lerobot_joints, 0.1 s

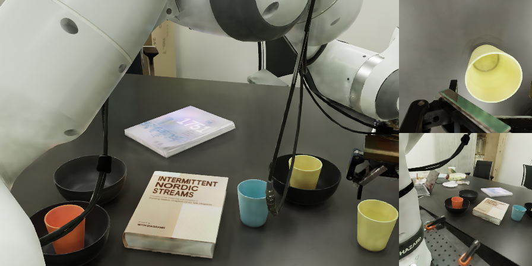R joints -28 44 -1 -87 4 135 -38, 634 -350 110, 7 0 -100, -11 99 -1, 87. Camera -198 -314 621, 83 35 -43, 39 -92 0
{"j1.pos": -28.4, "j2.pos": 43.7, "j3.pos": -1.3, "j4.pos": -87.0, "j5.pos": 3.9, "j6.pos": 135.0, "j7.pos": -38.4, "grip.pos": 100}

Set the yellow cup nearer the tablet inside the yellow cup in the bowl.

{"j1.pos": -28.1, "j2.pos": 45.2, "j3.pos": -1.3, "j4.pos": -87.0, "j5.pos": 4.1, "j6.pos": 136.5, "j7.pos": -38.3, "grip.pos": 100}
